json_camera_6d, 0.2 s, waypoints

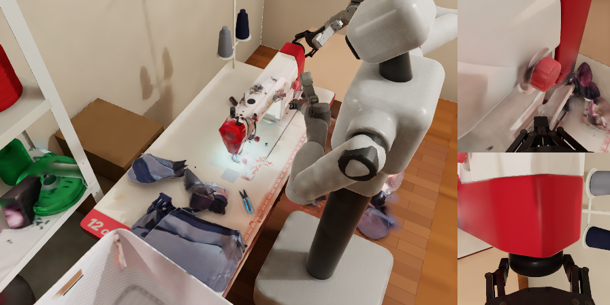R 297 -431 1545, -66 36 66, -66 -71 -27, 72. L 269 -210 1524, -19 -33 92, 97 -18 14, 0. Camera 1080, -1 -66 -75
{"right": {"position": [0.297, -0.431, 1.545], "rotation": [-0.374, 0.610, -0.699, -0.655, -0.707, -0.267], "gripper": 0.072}, "left": {"position": [0.269, -0.210, 1.524], "rotation": [-0.121, -0.926, -0.358, 0.974, -0.180, 0.137], "gripper": 0.000}}

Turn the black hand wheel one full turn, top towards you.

{"right": {"position": [0.299, -0.428, 1.545], "rotation": [-0.359, 0.624, -0.695, -0.568, -0.736, -0.367], "gripper": 0.061}, "left": {"position": [0.267, -0.199, 1.529], "rotation": [-0.121, -0.935, -0.332, 0.974, -0.177, 0.144], "gripper": 0.000}}
